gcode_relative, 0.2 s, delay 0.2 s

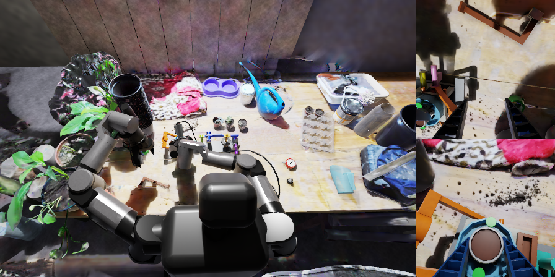R 523 157 104, 68 19 -71, 27 -96 0, 40. L 410 309 171, -5 -17 -98, -13 98 -16, 45. Camera -89 27 1154, 51 -2 -86, -3 -100 1

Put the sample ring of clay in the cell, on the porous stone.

T1 G91 G1 X-0.3 Y-0.4 Z-0.2 A0.0 B0.0 C0.0 S0.0
T2 G91 G1 X0.0 Y0.0 Z0.0 A0.0 B0.0 C0.0 S44.0
